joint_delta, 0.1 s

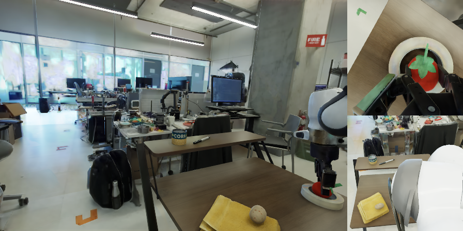R joints -17 41 0 -114 -13 150 -41, 540 -171 41, -12 -8 -99, -58 82 1, 46. Camera 277 547 371, 89 -42 -17, -42 -91 5

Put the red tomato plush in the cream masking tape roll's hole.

R500503500501501505503460
